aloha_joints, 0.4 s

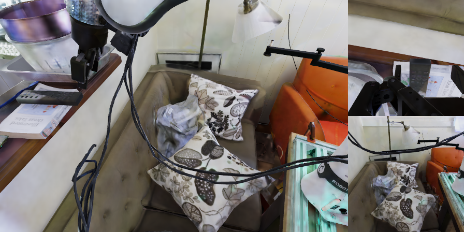R joints 3 17 14 -93 -8 131 -2, 715 182 716, 36 6 -93, -37 93 -8, 73. Camera 316 479 989, 32 -66 -68, -90 -44 0
[0.051, 0.289, 0.239, -1.625, -0.148, 2.283, -0.042, 0.83]

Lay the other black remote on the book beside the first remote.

[-0.128, 0.217, 0.221, -1.975, 0.027, 2.504, -0.436, 0.83]
